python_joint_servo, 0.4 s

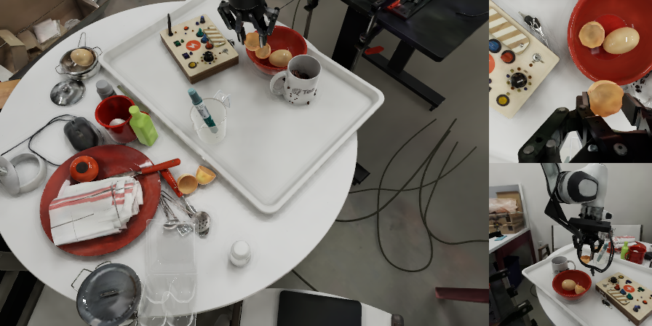R joints -10 28 4 -128 1 149 -36, 502 -46 136, -13 7 -99, -48 87 12, 44. Camera 920 393 684, -31 -34 -89, -75 66 0
arm.servo_j([-0.182, 0.492, 0.066, -2.231, 0.009, 2.594, -0.629])
arm.gripper.move(0.044)

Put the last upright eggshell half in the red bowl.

arm.servo_j([-0.226, 0.454, 0.022, -2.525, -0.112, 2.844, -0.786])
arm.gripper.move(0.004)
